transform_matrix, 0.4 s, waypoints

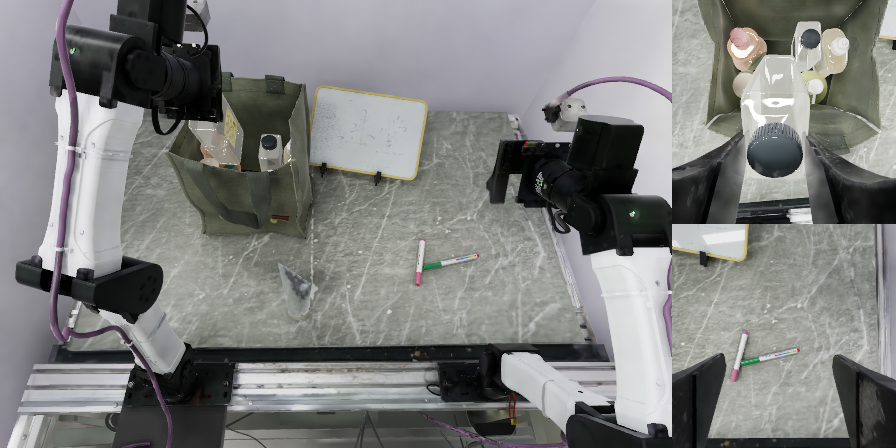R 280 -301 319, 82 2 -57, 2 -100 0, 88. L 357 222 392, 69 -7 -72, -7 -100 2, 45. Camera -126 34 852, 51 -4 -86, -1 -100 4
right matrix: 0.573 0.017 0.819 0.280 0.008 -1.000 0.015 -0.301 0.820 -0.002 -0.573 0.319; gripper: 0.088
left matrix: 0.716 -0.073 0.694 0.357 -0.036 -0.997 -0.068 0.222 0.697 0.024 -0.716 0.392; gripper: 0.045

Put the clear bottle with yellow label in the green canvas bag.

right matrix: 0.574 0.010 0.818 0.280 0.007 -1.000 0.007 -0.300 0.818 0.002 -0.575 0.320
left matrix: 0.744 -0.055 0.666 0.363 -0.014 -0.998 -0.066 0.222 0.668 0.040 -0.743 0.374; gripper: 0.000
